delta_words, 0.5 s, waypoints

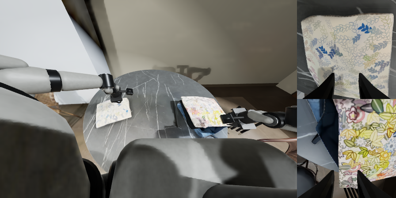R 463 442 242, -1 95 31, -5 -31 95, 29. L -215 443 413, -6 96 26, 23 26 -94, 29. Base. Camera 620, 0 72 69, 100 0 0

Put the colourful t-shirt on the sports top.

R right 5 up 61 near 4 tipnear 4 tipright 1 open 1 L right 0 open 1
